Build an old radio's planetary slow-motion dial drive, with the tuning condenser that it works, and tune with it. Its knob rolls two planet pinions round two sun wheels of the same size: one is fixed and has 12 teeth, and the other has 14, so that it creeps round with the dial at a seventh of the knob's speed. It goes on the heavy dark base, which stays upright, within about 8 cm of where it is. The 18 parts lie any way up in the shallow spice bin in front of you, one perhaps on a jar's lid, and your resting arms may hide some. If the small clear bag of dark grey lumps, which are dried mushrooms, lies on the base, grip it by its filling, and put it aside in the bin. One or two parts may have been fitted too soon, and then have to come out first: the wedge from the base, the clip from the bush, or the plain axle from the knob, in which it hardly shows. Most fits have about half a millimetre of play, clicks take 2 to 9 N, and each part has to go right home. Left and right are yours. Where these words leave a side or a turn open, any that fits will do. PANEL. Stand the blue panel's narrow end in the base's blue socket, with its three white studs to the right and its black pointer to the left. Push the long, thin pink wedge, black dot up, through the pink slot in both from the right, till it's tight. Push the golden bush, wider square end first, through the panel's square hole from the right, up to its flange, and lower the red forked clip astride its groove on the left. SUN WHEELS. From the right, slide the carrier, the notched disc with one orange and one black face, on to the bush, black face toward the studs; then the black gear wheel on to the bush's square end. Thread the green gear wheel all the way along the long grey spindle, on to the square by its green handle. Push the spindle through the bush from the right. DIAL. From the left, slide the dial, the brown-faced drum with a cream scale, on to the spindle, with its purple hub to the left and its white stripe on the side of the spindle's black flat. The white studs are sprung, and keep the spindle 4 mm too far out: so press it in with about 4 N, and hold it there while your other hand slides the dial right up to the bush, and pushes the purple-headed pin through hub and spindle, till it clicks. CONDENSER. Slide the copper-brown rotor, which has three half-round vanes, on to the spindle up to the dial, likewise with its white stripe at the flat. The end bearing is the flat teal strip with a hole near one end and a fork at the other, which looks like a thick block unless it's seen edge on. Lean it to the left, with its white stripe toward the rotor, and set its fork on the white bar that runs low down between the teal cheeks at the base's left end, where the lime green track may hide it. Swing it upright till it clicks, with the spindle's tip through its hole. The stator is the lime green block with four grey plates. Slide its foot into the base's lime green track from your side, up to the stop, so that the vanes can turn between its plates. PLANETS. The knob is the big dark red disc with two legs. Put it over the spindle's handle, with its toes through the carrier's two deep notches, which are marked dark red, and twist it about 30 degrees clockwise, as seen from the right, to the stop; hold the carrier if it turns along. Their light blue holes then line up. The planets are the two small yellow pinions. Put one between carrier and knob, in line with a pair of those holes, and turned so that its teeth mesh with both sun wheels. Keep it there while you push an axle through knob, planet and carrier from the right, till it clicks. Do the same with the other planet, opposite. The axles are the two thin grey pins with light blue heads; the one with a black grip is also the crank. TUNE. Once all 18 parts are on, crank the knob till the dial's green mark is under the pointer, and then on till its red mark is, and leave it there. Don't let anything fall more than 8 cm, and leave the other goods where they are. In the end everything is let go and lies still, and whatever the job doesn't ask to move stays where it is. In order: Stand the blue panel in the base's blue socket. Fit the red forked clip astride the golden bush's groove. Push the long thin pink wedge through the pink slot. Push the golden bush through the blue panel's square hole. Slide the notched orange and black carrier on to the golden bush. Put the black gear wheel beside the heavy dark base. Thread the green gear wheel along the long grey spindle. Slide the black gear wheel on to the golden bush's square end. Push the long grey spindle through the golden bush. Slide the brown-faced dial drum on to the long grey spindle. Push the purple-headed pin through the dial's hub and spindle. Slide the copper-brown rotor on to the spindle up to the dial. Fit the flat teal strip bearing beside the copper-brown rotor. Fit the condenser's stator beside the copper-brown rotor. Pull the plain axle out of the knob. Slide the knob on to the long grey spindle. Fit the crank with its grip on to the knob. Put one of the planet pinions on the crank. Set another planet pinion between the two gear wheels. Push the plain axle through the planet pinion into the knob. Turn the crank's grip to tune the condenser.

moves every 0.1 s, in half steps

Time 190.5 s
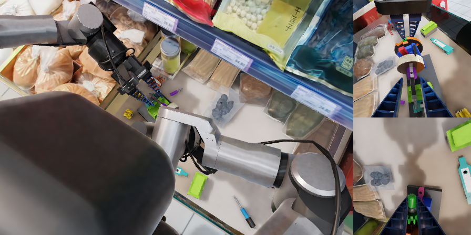C570 R511699310524593527433536435014e554620263 L485692333567554448427534441031e393620336

R497500502505498497490 L486460476557536471490
R498500504509498492490 L485464481559536469490
R497498502516498484490 L488468482557540471494
R497498502521500478490e469502529 L488472482554542473500
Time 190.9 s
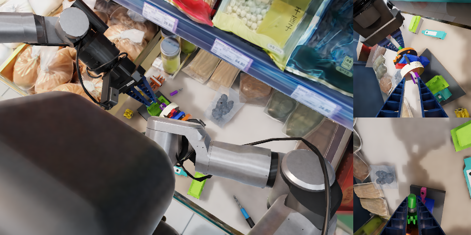C570 R511699310532588535436547439014e550621265 L482684328565561455430571493022e382612333

R497498502523498477490e460500534 L490476485552544474500
R498498504522496475490 L489484488555546477500
R498498501516496482490 L492490491553550481500
R497498502512498489490 L494494492549552483500
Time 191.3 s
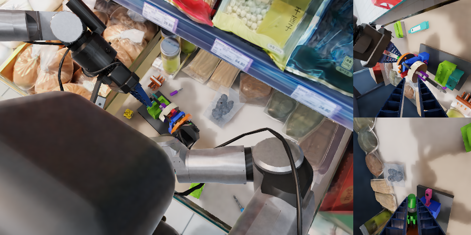C570 R512698310543577546445564446014e543623269 L480681326560568458449573546022e380609332

R497498502507500495490 L497496495549554483500e504504502
L497498495549556486500e507506503
L499498498547556487500
L500498500549558486500
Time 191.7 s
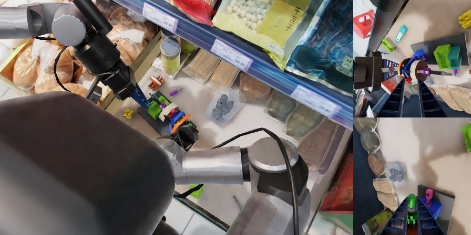C570 R512698310545576547445565447014e542624270 L478681326550578462485551585022e381609333

L502498503547558487500
L502498503545560488500
L503498508545560488500
L502500511544560490500
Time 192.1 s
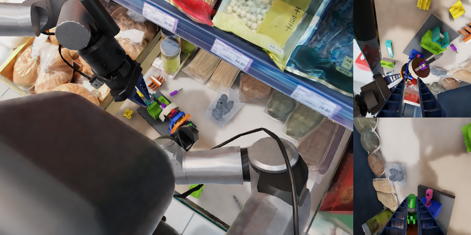C570 R512698310545576547445565447014e542624270 L478681328542586470530517594022e385609335

L505500514543560492500e520510508
L507500514543560492500e523512509
L511496517542562493500
L511498519543562495500
